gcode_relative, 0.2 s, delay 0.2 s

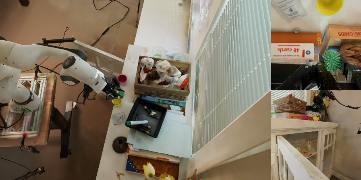R 709 -162 152, 62 -10 -78, 19 98 2, 31. Camera 759 -647 1150, 2 45 -89, 100 -4 1

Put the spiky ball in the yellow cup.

G91 G1 X-2.6 Y1.7 Z-14.9 A0.0 B0.0 C0.0 S0.0
